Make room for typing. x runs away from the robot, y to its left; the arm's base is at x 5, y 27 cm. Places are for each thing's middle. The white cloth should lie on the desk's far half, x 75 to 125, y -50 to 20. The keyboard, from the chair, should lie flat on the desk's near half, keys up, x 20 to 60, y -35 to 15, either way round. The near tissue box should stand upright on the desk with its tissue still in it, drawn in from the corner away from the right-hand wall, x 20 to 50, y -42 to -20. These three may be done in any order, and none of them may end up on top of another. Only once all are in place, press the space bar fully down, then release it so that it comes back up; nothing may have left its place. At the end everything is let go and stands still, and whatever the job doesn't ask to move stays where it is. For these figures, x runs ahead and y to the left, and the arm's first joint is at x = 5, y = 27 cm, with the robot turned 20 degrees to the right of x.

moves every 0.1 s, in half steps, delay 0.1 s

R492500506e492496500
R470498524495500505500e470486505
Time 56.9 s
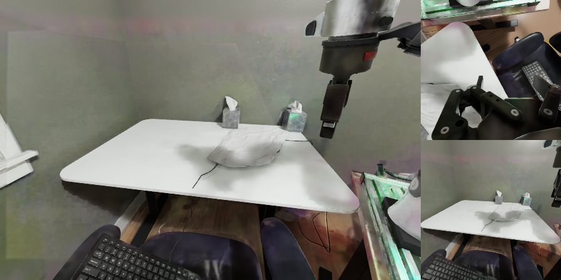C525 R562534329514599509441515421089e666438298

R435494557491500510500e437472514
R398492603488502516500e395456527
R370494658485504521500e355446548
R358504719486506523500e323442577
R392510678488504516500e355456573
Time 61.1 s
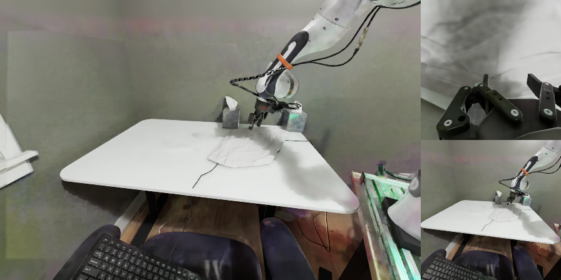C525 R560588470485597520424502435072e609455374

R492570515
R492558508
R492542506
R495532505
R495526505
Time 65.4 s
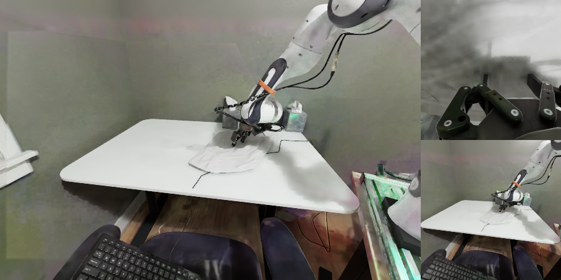C525 R536607459477594525425500434073e595468377

R453504429499506498500
R440504441500504500500
R432504457502504500500
R433504472
R422504490503504503500
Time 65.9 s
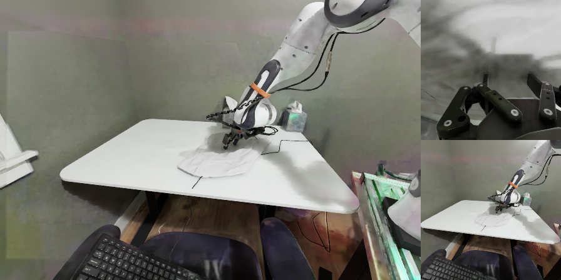C525 R524607450476593527425500434073e588469372

R411504502505504503500
R413504510505506503500
R408504515505506503500
R404504516505504503500
R408504515505504503500
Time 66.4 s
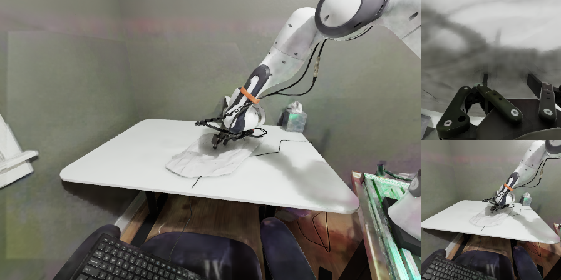C525 R509607451473591531425500434073e581474369

R406504515505504503500
R404504516503504503500
R408504513504504501500
R404504514504504501500
R400504515504504501500
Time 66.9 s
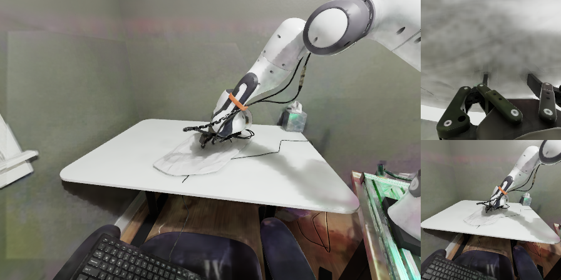C525 R493606454469588535425500434073e574483367

R406504515
R402504514503504503500
R398504515503504503500
R404506514503504503500
R398504513504504501500
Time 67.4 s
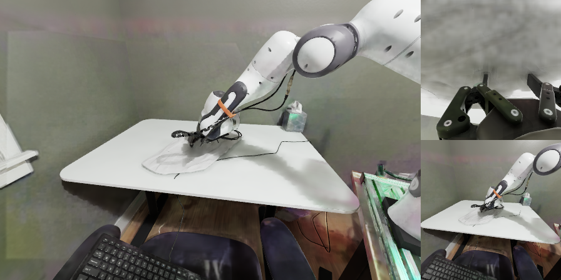C525 R478606458466586538424499435073e569494365

R394506514506504501500
R401506511506504501500
R406506509
R412506508
R436488501
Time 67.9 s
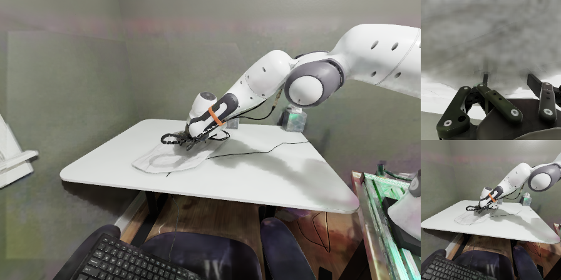C525 R463606461464584541424499435073e566510365

R456470496
R492436490
R521400489
R545364484
R564338474499502494500
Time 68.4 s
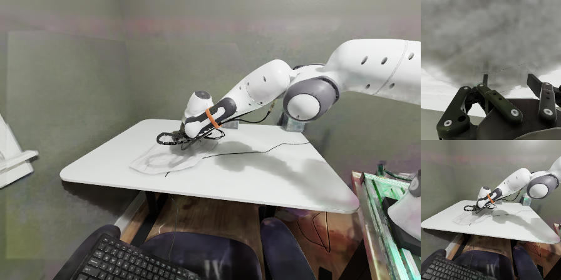C525 R458603463462582542424498435073e567515365

R559366467496500493500
R571368453494500490500
R578370447494498492500
R565398450496498493500
R550424452495498495500
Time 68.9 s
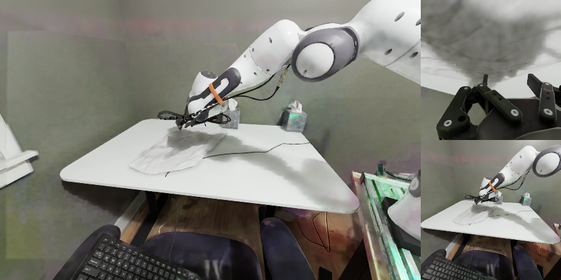C525 R465582464463582543423499436073e567492363

R535450455497498495500
R526466461
R518472467
R514470475
R513468480
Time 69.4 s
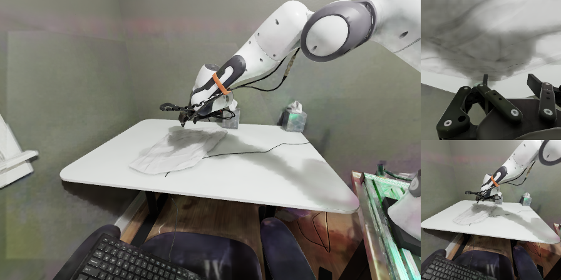C525 R469578460464583542423499436073e569482360

R515472487
R517482496
R516496500
R512504503
R503508503
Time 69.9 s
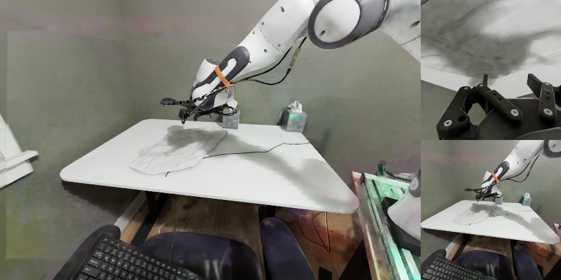C525 R470573458464584542424500435073e571477358

R497508503
R493504504
R493502504
R493502504
R493502504
R493502504
R492502506
R494502507
R495504505
R497504503
